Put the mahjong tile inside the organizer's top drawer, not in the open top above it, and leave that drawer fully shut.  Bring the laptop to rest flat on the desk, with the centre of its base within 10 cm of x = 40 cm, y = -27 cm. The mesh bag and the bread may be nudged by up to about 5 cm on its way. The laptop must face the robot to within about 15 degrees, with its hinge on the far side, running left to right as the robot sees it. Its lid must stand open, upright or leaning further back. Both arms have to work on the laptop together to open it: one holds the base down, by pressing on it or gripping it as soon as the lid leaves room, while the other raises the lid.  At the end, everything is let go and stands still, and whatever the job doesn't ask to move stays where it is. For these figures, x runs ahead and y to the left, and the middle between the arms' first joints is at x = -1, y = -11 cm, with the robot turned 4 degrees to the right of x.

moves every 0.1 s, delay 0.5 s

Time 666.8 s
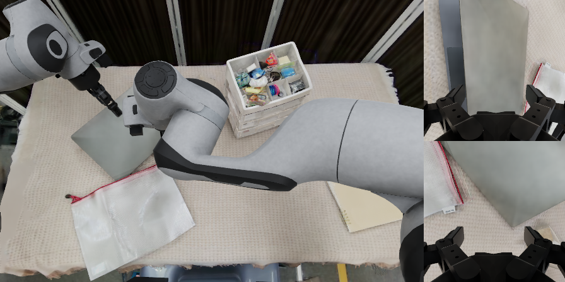C571 R465667319488598515484483597085e566570246 L422669338530592476566461436082e414562241

R479501510502493499500 L468504474521491496460
R477502512502493499500 L473505471517494496463
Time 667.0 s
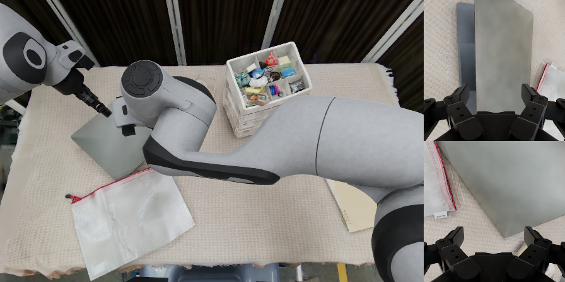C571 R460668321488598516476481595085e563573248 L415669333534593491569468435068e413557234

R491497509502495499500 L487497496516496497472
R481500513502493499500 L477512483520493496481
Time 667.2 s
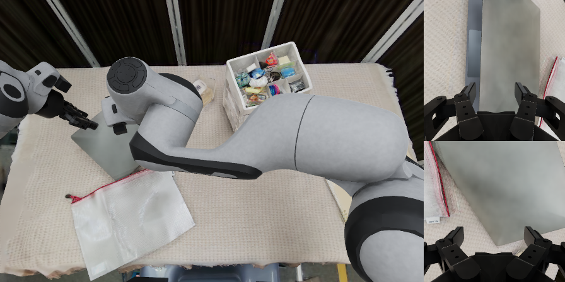C571 R455669324489598517469480593085e557577251 L408670327538592510572477435046e413549223

R473503513503488498500 L472521476520493495489
R478501511502492499500 L481515490515495497500
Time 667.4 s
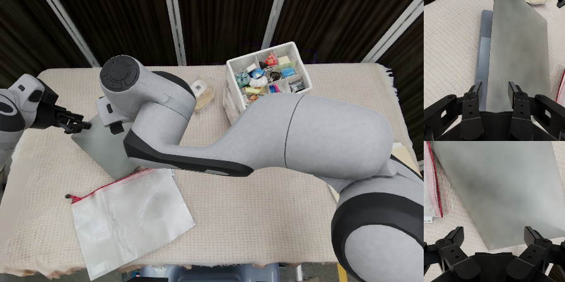C571 R449670326489598517462480590085e554580252 L398673318539587529577486438028e413546218

R479501512502493499500 L496532500506499499500
R476499515503489498500 L507547511502500500500
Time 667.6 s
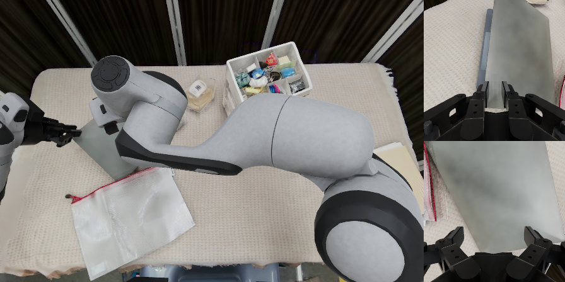C571 R446670328489598518458479588085e551582253 L395672318540582541579492440010e412545214

R467501518504488498500 L509551513
R466504517503489498500 L508536514
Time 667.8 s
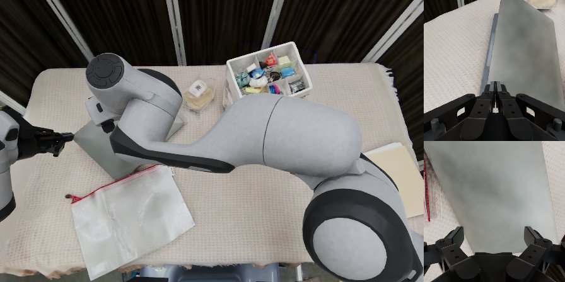C571 R441671330488598519450478584085e546586254 L389676312540574554582497443001e408546213

R475499515503491499500 L507506517e499508513
R485497513502493499500 L510501514e506502511
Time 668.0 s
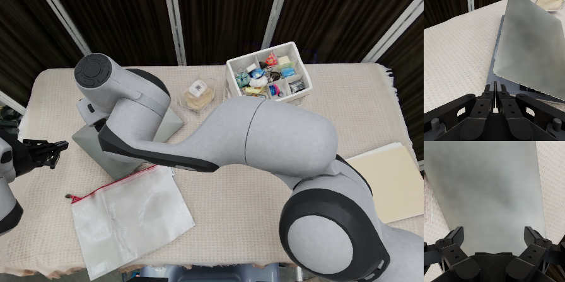C571 R438672331489598519446478581085e541590254 L388680311540571558583499444001e402549214

R492496507501497500500 L506502506
R497496503 L499500503
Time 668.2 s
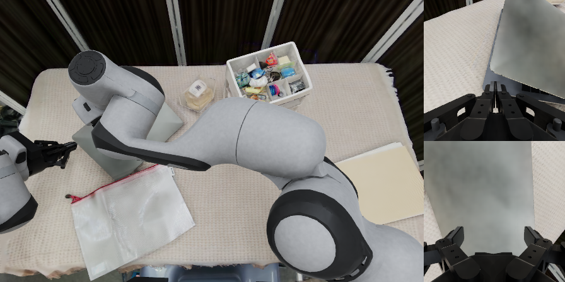C571 R431674334489597520438477575085e535595253 L390694312540571558583499445001e396555218

R501496503 L498500502
R501495502 L500500503
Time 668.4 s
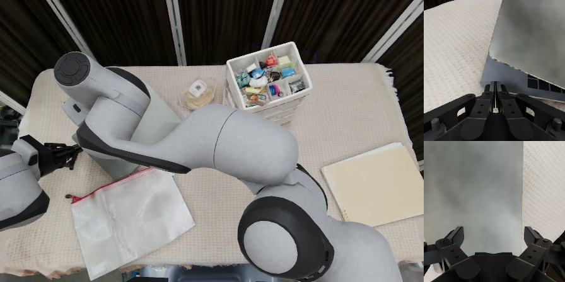C571 R425675337488597521432477570085e528600252 L391695316539570559583500445001e394558221

R500495501 L501500503
R500495501
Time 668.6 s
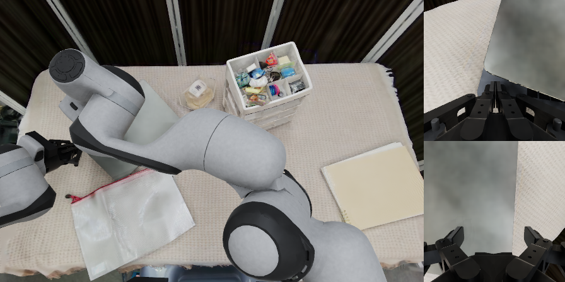C571 R423675338488597521430476567085e525602251 L393696316539571559583500445001e395558222

R500497501
hold
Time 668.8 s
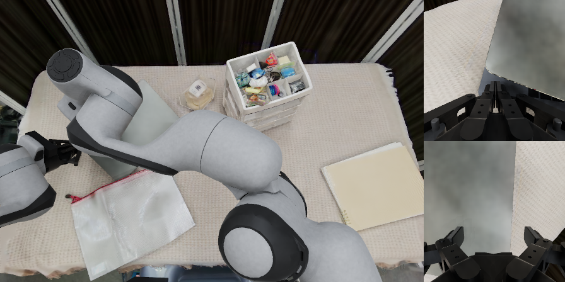C571 R423675338488597521430477567085e524603251 L393696316539571559584500445001e395558222

hold
hold
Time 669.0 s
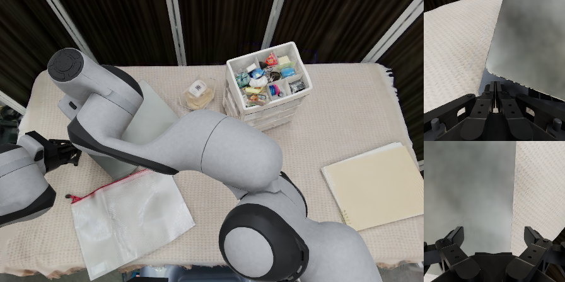C571 R423675338488597521430476567085e524603251 L393696317539570559583500445001e394558222

hold
hold
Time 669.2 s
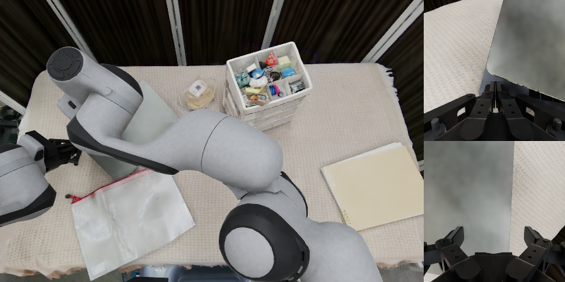C571 R423674338488597522430476568085e524603251 L393696317539570559583500445001e394558222

hold
R499513501 L502502502
R498527502 L505503505
R498531502 L504504505
R499524501 L501504502
R502508499 L499504500
R504504498 L499504499
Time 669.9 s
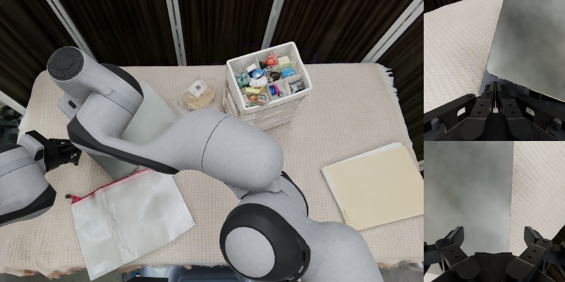C571 R423675338488597521430476568085e524604251 L393696317539570559583500445001e394559223

R504504498 L499505500
R504503498 L499508500
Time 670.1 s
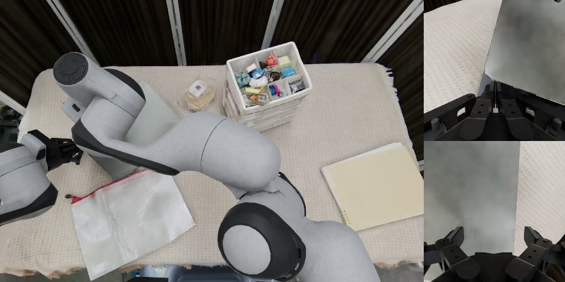C571 R422683338487597521430476568085e523607251 L395697319540570559583500444001e394559223

R504497497 L499508500
R506493495 L499508500
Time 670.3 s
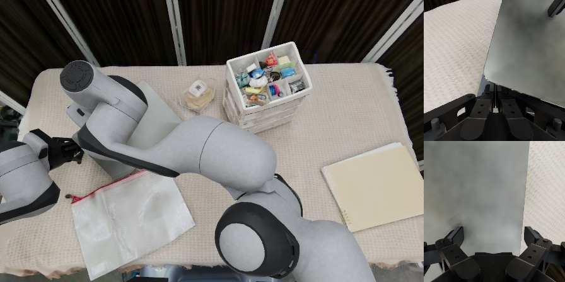C571 R422685338487597521430476567085e523608251 L395698319540570559583500444001e394560224

R509486492 L499508500
R512481490 L499508500
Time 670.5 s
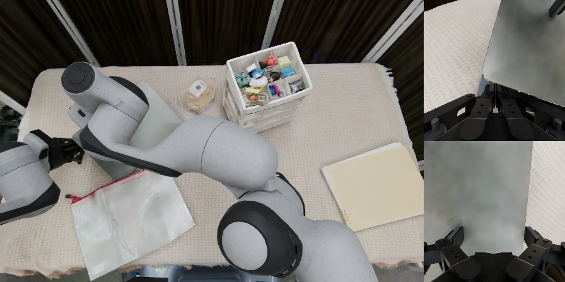C571 R423685338487597521430476568085e524608252 L395698319540570559583500444001e394560224

R516476486 L499508500
R519474483 L499508500
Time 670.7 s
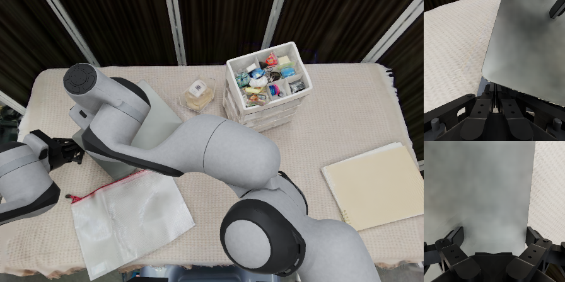C571 R423685338487597522430475567085e526606252 L395698319540570560583500444001e393560224

R520471482499500499489 L499508500
R519470483499500499489 L499508500
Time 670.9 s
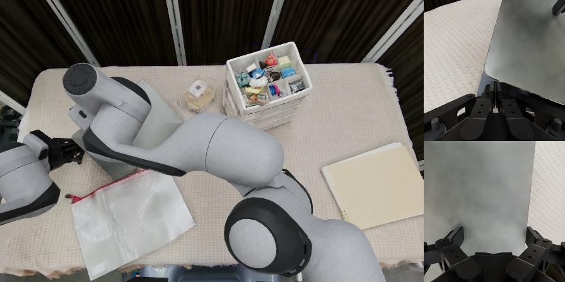C571 R424682337487597522430475567085e528603253 L395698319540570560583500444001e393560224

R519473482497499498481e518469493 L499508500
R520477481496499497489e516472492 L499508500
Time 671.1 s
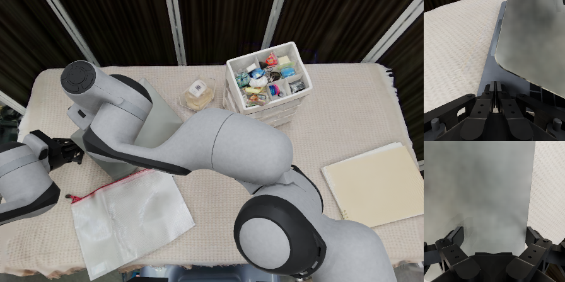C571 R426678335487597522430475567085e531599253 L395698319540570560583500444001e393560224

R521481481495500498480 L499508500
R522487479496500498489 L499508500
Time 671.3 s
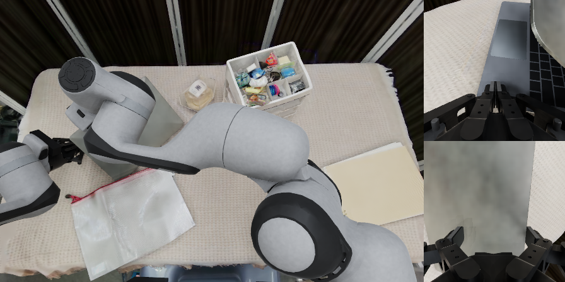C571 R430670331487597522430475567081e537591253 L395698319540570560583500444001e393560224

R523492478496500499479 L499508500
R526497475495499497489 L499508500
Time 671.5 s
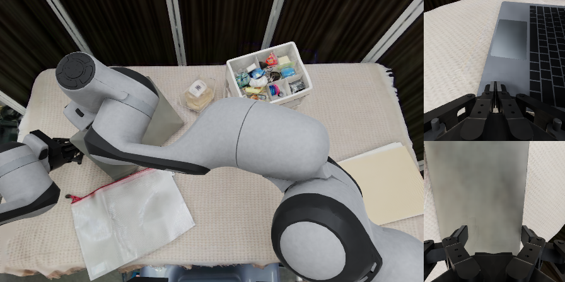C571 R433664328487597521430476567071e541585252 L395698319540570560583500444001e393560224

R527502475495499497478 L499508500
R526505475495500497488 L499508500
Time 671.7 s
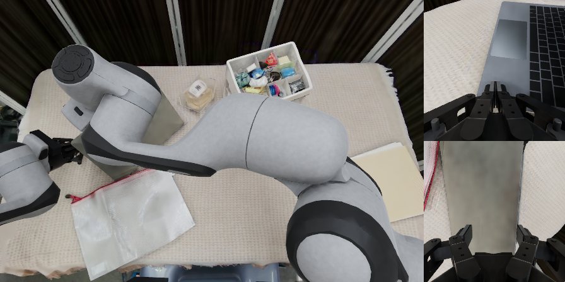C571 R437659325488598518429479568061e545580251 L395698319540570560583500444001e393560224

R520501480497500499486 L499508500
R519501481497500499500 L499508500
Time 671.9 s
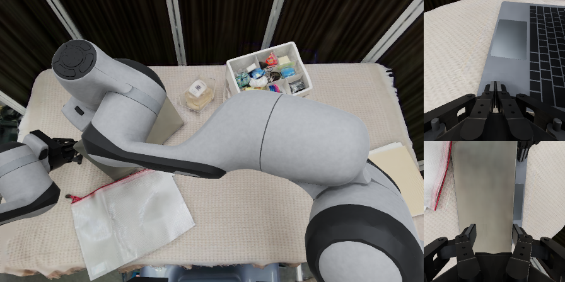C571 R440655321488598517429479568050e549576249 L395698319540570560583500444001e393560224

R515503485 L499508500
R512504489498500500500 L499508500
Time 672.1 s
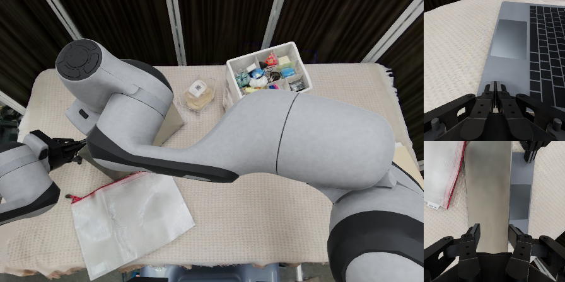C571 R446656316490599513428484568040e553573248 L395698319540570560583500444001e393560224

R505501495499500500475 L499508500
R501499499499500500474 L499508500
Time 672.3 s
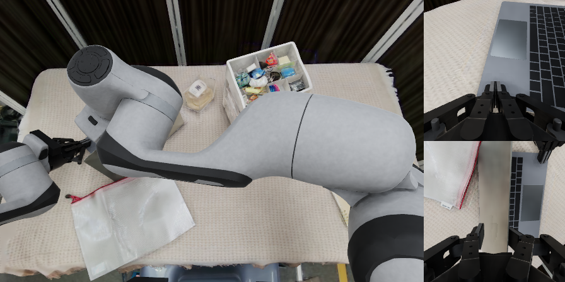C571 R450655313491599511428486568028e557570247 L395698319540570560583500444001e393560224

R499499500500500499478 L497502499
R500500500500500499488e496497498 L496496497
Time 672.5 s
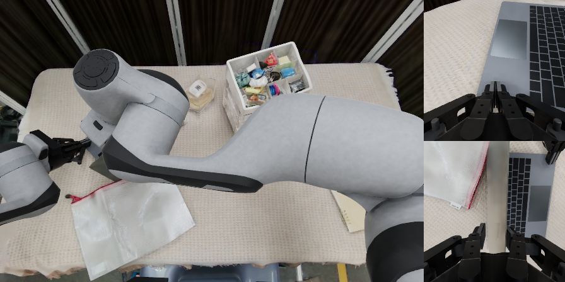C571 R453656309491599509428487569026e560568246 L395698319540570560583500444001e393560224

R499500501500500499495 L488490489
R499500501500500500494 L482485482
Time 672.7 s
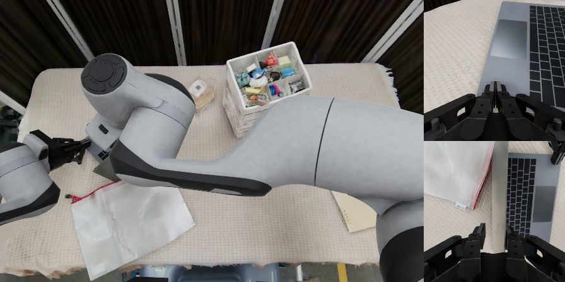C571 R454656308491599508428488569022e562568245 L395698319540570560583500444001e393560224

R497495503499500499494 L483480479
R495490505497500497494 L486479482
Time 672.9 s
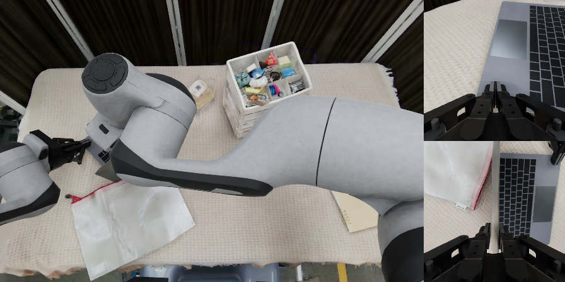C571 R454656308491599508428488569006e562568245 L395698319540570560583500444001e393560224

R491481509495500495494 L491478488
R488473512494500494494 L494479490
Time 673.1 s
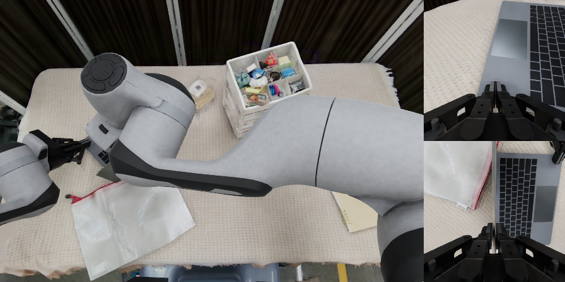C571 R454656308491599508428488569006e561567245 L393697318539570559583500445001e394559223

R489474511494500494494 L497484493
R491478509495500495494 L498488495
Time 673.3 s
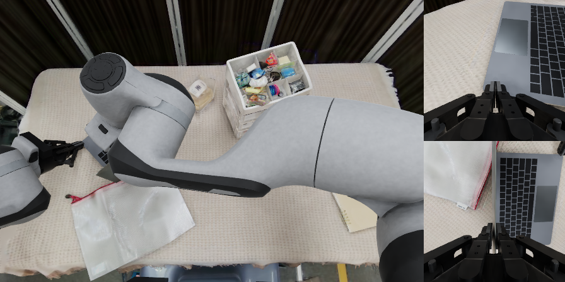C571 R454656308492599508428489569006e560567245 L388693313539570560583500445001e396556219

R495487506498500498494 L499494498
R498492503 L500498498
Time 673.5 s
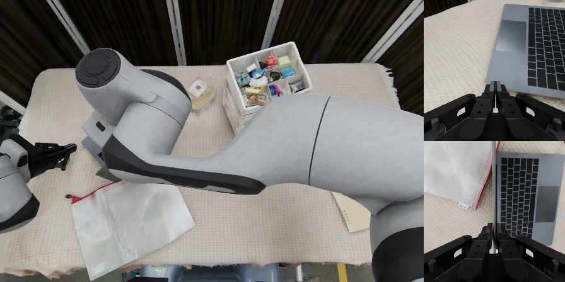C571 R453654309495600505428494569006e557569246 L386688311539570559583500445001e398553216

R500495501 L500500498
R500494501 L500500498
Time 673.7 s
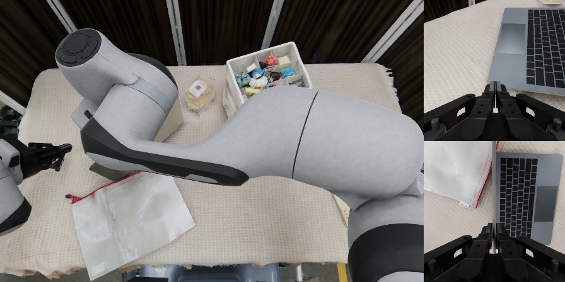C571 R451649311500600500428500569006e551571247 L385684310539570559583500445001e400550215

R500494501
R500495501
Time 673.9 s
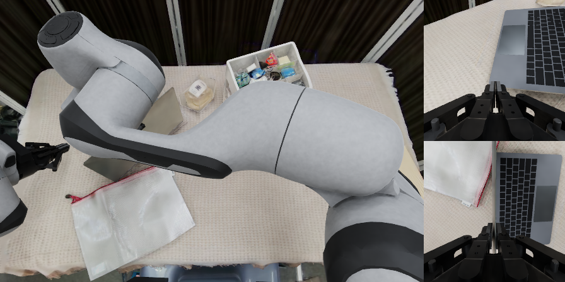C571 R449647312503600498428503569006e548573247 L385683310539570559583500445001e402549214

R500496500
R500499500
